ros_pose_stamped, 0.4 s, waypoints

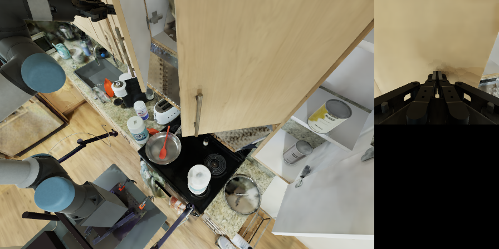R 511 64 1191, 90 -26 -34, -28 -96 -1, 1. Camera 228 -460 1444, 40 34 -85, 64 -76 0
pose: {position: {x: 0.5114, y: 0.0642, z: 1.1908}, orientation: {x: 0.808, y: -0.118, z: 0.571, w: 0.080}}
gripper: {position: 0.0011}

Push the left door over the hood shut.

pose: {position: {x: 0.5439, y: 0.0456, z: 1.1889}, orientation: {x: 0.811, y: -0.108, z: 0.569, w: 0.078}}
gripper: {position: 0.0000}
